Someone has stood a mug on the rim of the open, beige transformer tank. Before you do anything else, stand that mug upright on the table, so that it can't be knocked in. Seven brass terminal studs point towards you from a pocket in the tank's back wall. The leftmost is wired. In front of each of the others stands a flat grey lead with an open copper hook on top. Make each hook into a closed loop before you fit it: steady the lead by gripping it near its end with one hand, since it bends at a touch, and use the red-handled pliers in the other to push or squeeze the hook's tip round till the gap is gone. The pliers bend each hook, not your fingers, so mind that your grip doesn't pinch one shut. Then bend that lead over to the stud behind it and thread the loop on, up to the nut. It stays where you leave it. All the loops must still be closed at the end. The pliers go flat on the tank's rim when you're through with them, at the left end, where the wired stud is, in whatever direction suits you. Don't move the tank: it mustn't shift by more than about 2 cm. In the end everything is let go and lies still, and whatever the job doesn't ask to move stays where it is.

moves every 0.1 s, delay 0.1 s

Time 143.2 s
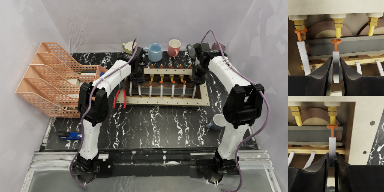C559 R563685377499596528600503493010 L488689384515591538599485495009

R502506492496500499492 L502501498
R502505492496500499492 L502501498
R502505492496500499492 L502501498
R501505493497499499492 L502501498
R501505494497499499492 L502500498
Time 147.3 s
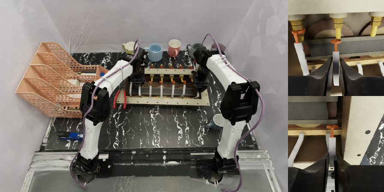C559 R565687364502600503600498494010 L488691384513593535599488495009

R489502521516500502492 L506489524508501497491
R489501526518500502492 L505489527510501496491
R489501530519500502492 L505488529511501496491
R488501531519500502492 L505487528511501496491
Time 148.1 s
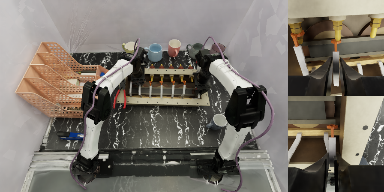C559 R566687363504599513600497494010 L488691385514593533599487494010

R485499543522500502492 L503487533513500497491
R484499542521500503492 L503487533513500497491
R483499541519499504492 L503487533513500497491
R482499539518499505492 L503487533513500497491
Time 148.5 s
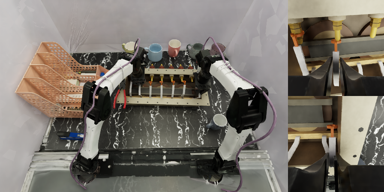C559 R567687364506598517600495493010 L488691385514593533599487493010

R481500537517499505492 L503487533513500496491
R481500535516499505492 L503487532513499496491
R481500533515499505492 L503487532513499496491
R480500531514499506492 L503487532513499497491
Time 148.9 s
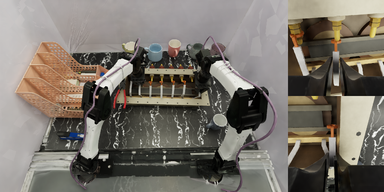C559 R567687367506598521600495493010 L489690386515593534599487492010

R480500529513499506492 L503488531513499497491
R480500527512499506492 L502490525511498497491
R481500525511499506492 L502490516508498498491
R481500523511499506492 L502490514507498499491
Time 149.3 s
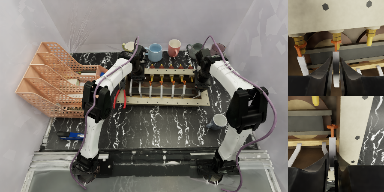C559 R568687369507597524600494493010 L489690389517591537599486491009

R482500521510499506492 L502490514507498499491
R482500520509500506492 L502490514507498498491
R482500517508500506492 L502490514507498498491
R482500515507500506492 L502490514507498499491
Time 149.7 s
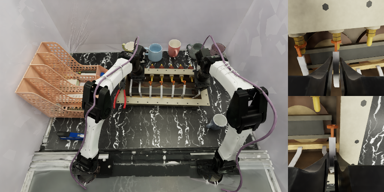C559 R568687370508596526600494493010 L489690389517591537599486491009

R482500515506500506492 L502490514507498499491
R483500513505500506492 L502490514507498498491
R484500511505500506492 L502490514507498498491
R486500509504499506492 L502490514507498498491
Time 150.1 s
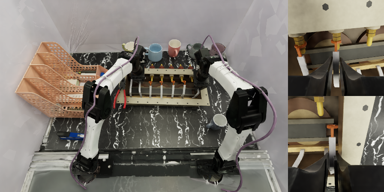C559 R566687372507595529600495493010 L489690389517591537599486491009

R490500507503499505492 L502490514507498499491
R494500505501499503492 L502490513507498499491
R498500502 L502490514508498498491
L502490514507498498491
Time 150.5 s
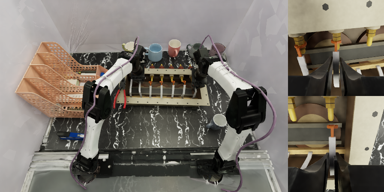C559 R563687374502595532600501492010 L489690389517591537599486491009

R502499499 L502490514507498498491
R503499499 L502490513507498499491
R503499498 L502490514507498499491
R503499499 L502490514507498498491
R503499499498499499492 L502490514507498498491
R504500499497499499492 L502490514507498498491
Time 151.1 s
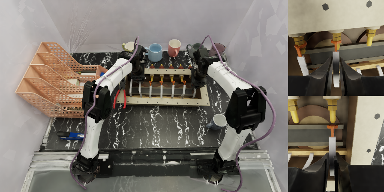C559 R562688374502595532600501492010 L489690389517591537599486491009

R504500498496499499492 L502490514507498499491
R505500498495499499492 L502490514507498498491
R505500497494499499492 L502490514507498498491
R505500497494499500492 L502490514508498498491
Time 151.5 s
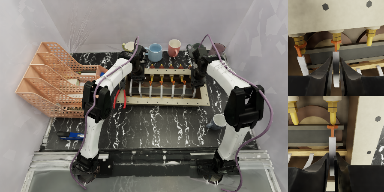C559 R562688375502596529600500493009 L489690389517591537599486491009

R506500496494500500492 L502490514507498498491
R506499496495500500492 L502490514507498498491
R506499497496500500492 L502490514507498499491
R506499498 L503490514508498498491
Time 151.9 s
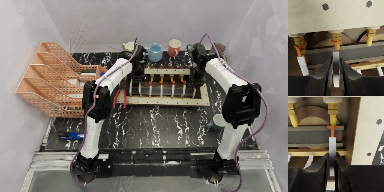C559 R562689376503597526600499493009 L489690389517591537599486491009

R506499499499500501492 L502490514507498498491
R506499501500500501492 L502490514507498499491
R506499502501500501492 L502490514507498498491
R506499503502500501492 L502490514507498499491
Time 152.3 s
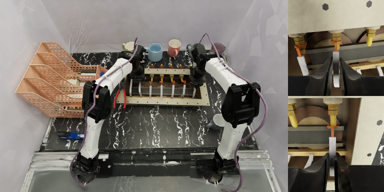C559 R562689376503597525600499493009 L489690389517591537599486491009

R506499505 L502490514508498498491
R506499506504500500492 L502490514508498498491
R506500508504500500492 L502490514507498499491
R506500509506500500492 L502490514507498499491
R505501511508500500492 L502490514507498499491
R505502513509500500492 L502490514507498498491
R505501512510500500492 L502490514507498498491
R504500511510500500492 L502490514508498498491
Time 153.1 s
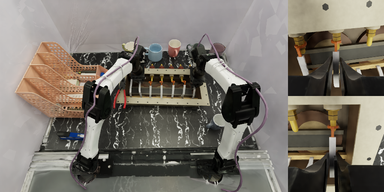C559 R562690378503595530600499493009 L489690389517591537599486491009

R504501510510500500492 L502490514508498498491
R503500508509500500492 L502490514507498499491
R503500507508500500492 L502490514507498498491
R503499506507500500492 L502490514507498498491
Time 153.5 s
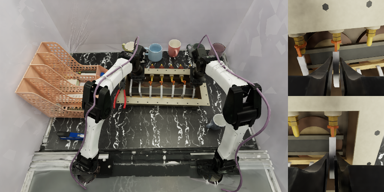C559 R562690379503594535600500493009 L489690389517591537599486491009

R503499506506500500492 L502490514508498498491
R503499506505500500492 L502490514508498498491
R503498506505500500492 L502490514507498499491
R503498506505500500492 L502490514507498499491
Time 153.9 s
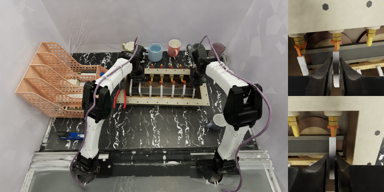C559 R562691379503593536600500493009 L489690389517591537599486491009

R503498506505500500492 L502490514507498498491
R503498506504500499492 L502490514507498498491
R503498506504500499492 L502490514508498498491
R503498506504500499492 L502490513507498499491
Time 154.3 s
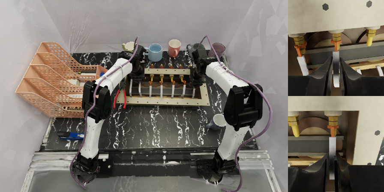C559 R562691379502593536600500493009 L489690389517591537599486491009

R503498506504500499492 L502490514507498499491
R502498505503500500492 L502492510506499499491
R501499503 L501494507504499499491
R501499502501500500492 L501497504502500500491
R500499501 L500499500500500500491
R500499501501500500514 L500499501501500500514
R500499501501500500514 L500499501501500500513
R500499501501500500513 L500498501501500500512
